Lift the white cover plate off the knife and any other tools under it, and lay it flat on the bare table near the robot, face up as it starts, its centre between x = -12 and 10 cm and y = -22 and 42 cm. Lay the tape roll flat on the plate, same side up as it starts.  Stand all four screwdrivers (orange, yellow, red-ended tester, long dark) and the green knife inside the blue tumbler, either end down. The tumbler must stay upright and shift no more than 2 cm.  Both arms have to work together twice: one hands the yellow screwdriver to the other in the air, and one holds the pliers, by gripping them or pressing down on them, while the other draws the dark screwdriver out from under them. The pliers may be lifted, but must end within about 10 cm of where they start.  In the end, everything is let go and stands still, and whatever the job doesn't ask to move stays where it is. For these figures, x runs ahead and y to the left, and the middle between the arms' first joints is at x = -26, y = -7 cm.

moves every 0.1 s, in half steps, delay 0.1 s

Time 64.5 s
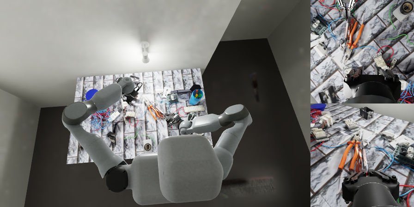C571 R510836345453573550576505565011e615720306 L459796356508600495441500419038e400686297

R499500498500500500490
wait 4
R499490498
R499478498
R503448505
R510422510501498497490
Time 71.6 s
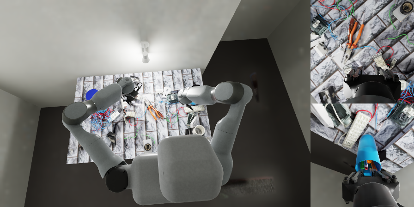C571 R581797371550578537440501580022e582656314 L459796356508600495441500419038e400686297

R471412486502510513500
R451416475502520525500
R438458470506530537500e549470459
R431496467506536544500e556498476
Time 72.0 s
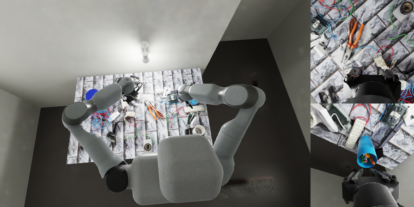C571 R572782366542585532452491587022e589647306 L459796356508600495441500419038e400686297

R432518461504536545506
R431520462504536545506
R431532455501536548506e533504485
R434532460503536544500
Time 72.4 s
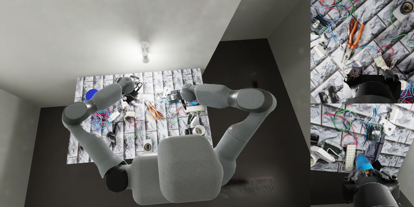C571 R557786358520594527482477596028e600650302 L459796356508600495441500419038e400686297

R438538462503536544500
R433548459503536547500
R431560455501538548500e558570504
R428566455501538548500e543570510
